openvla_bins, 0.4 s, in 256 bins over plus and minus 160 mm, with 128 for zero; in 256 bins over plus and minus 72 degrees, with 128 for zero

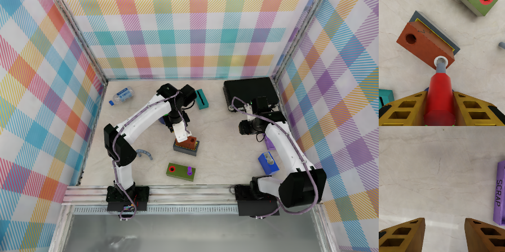R 279 14 909, -4 14 99, 99 -12 5, 39. L -52 11 867, 4 48 88, -92 35 -16, 23. Camera 967, -1 -50 -87

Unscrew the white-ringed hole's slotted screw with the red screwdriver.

128 128 128 128 128 128 110 128 128 133 126 127 129 0
